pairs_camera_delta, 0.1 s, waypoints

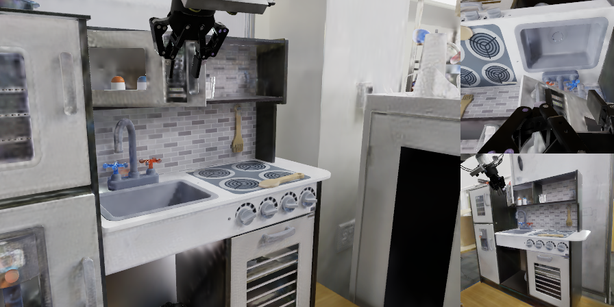R -87 -152 684, -23 78 59, -87 10 -48, 48. Camera 273, 0 -98 -21

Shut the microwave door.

position x=+0 y=-4 z=+20 rotation rx=-0.2 ry=+0.7 rz=+0.5 grip=+1
